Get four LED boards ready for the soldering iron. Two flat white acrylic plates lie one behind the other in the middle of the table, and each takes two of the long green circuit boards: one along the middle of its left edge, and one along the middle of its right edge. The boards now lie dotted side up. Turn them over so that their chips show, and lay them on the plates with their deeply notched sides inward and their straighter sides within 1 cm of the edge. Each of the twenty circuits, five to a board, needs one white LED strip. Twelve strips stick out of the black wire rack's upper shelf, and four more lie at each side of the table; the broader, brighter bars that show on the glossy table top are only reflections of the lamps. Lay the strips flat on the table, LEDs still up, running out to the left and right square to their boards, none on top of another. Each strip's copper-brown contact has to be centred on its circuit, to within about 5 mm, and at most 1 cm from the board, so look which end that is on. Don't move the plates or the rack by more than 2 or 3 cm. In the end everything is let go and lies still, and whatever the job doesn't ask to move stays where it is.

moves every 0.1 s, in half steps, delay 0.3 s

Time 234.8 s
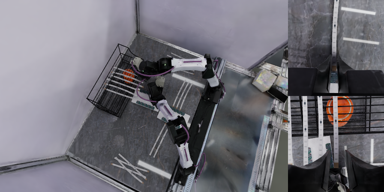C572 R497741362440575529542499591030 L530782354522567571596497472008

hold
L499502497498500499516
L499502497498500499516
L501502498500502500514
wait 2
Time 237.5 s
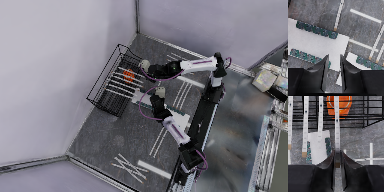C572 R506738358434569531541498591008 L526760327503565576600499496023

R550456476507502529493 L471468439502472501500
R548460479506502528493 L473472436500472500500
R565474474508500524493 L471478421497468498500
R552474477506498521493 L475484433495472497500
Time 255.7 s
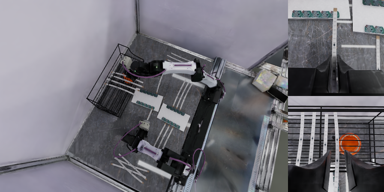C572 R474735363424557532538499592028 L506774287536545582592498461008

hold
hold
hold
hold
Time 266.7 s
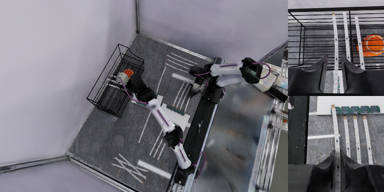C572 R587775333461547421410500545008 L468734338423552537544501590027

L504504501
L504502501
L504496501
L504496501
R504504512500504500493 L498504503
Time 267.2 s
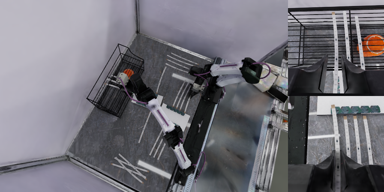C572 R587775333461547421410500545008 L468735338423552537544502590027

R509510526 L494512506
R510516528499506502493 L490522508
R513518521 L489532509
R508512510499498504493 L488536511
R502510504501496506493 L490542508
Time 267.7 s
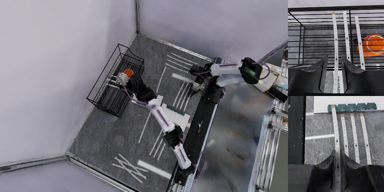C572 R587776336457547423412500548008 L468735338423552537544501590027

R501512498501496506493 L489540505
R501516496 L491544503
R497514493 L492538502
R494510491 L491524503
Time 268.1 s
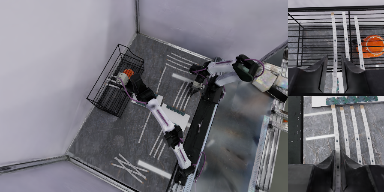C572 R589779338457547423413501550008 L467736339423551537544501590027

R492506490 L491514503
R493502488 L492512502
R493498493 L492512502
R493496496 L493510500
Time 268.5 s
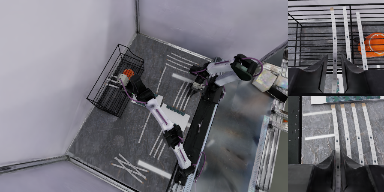C572 R589781338457547423413500549008 L467741339423553537544501590027

R496496495 L493508500
R499496494 L493508500
R500496493 L493508500
R500496493 L496510499
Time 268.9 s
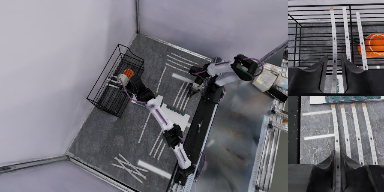C572 R588781337456547423413499549008 L467741339423552537544501590027

R499496494 L497510501
R499498497 L499510502
L501510503
L502510501
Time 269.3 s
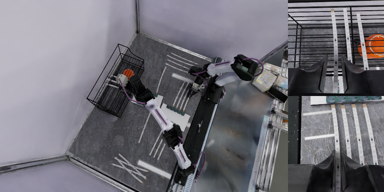C572 R588781337457547423413500549008 L466741339423552537544501590027

L500510500
L500510500
L500508500
L500506500
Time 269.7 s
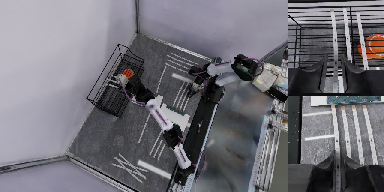C572 R588781336457546422413500549008 L466741339423552538544501590027

hold
hold
hold
hold
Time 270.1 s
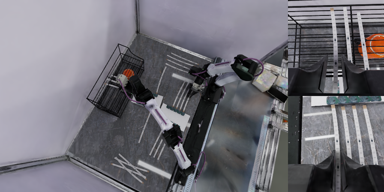C572 R588781336457546422413500549008 L466742339423552537544501590027

R499500502500500500517 L500500500500500500472
R499500502500500500517 L500500500500500500472
R500500500500500500514 L502500501500500500482
L500500500500500500492
L500500500500500500492
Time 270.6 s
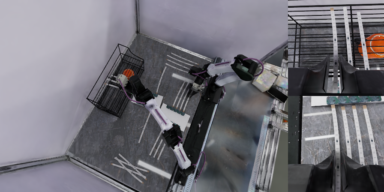C572 R588781336457546422413500549016 L466742339423552537544501590013

L500500500500500500492
hold
R499496502
R499494502
R499480502
R500466500
R480444501501508498500 L504490498
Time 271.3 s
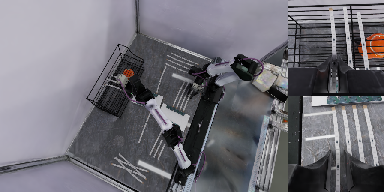C572 R588781336457546422413500549024 L466742339423552537544501590008

R457428503502516497500 L508482496501500503492
R435426504500528493500 L514466493504500505492
R422436505497538486500 L521452490504500508492
R419452513498542482500 L524442485504500508492
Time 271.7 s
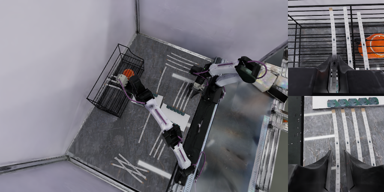C572 R587777336455546423413498549024 L466742339423552537544501590008

R407454520502548482500 L534432470503504509492
R396448526504554486500 L545420465506508513492
R396446526507552493500 L551414464507510514492
R392442529508554496500 L559406462512516515492
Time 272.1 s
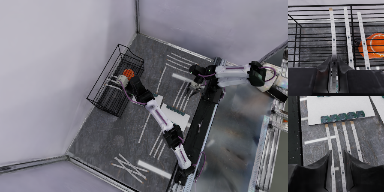C572 R580769334451547427418503557024 L466742338423551538545501590008

R391442530507556497500 L565404464515522517492
R392442529508554498500 L569406462518526517492
R391438530507556500505 L572402461519528518492
R391436530509556501505 L574402465521532519492
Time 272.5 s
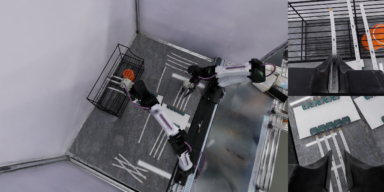C572 R570764334443552436429508570024 L473739330423550540548504588008

R391434530508556503500 L575410464519534518492
R390432528508556503500 L579422461519536515492
R390430528507556504500 L579430461517538514492
R395432528507554504500 L574440461516538513492
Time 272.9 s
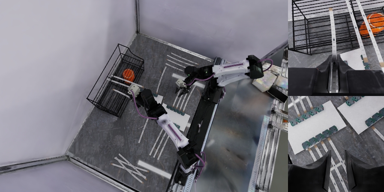C572 R558759334436557448443510581028 L483734321427547550558504582008

R396432529507556504500 L573450460515540510492
R401434530508556503500 L574460458513542509492
R407438527506554502500 L568468456510540507492
R407436527506556502500 L567474454508540506492
